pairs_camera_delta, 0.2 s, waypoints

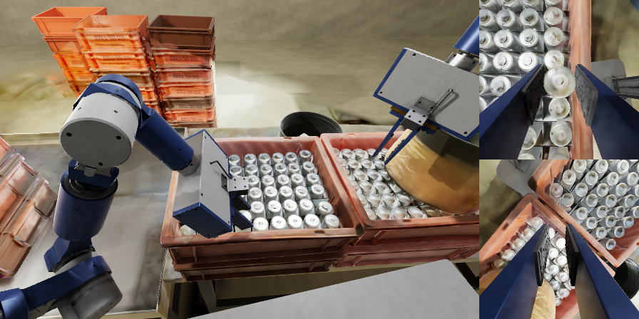R 285 -12 448, -26 75 61, -71 -57 41, 16. L 8 112 453, 48 59 65, 7 71 -70, 31. Base. Head -11 46. Camera 721, 1 -70 -71

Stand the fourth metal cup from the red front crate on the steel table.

R: rotation rx=+0.0 ry=-0.1 rz=-0.1 grip=-1 | L: position x=+0 y=-7 z=-7 rotation rx=-0.1 ry=+0.0 rz=+0.0 grip=-6 | base forward=+0 left=+0 turn_left=+0.0
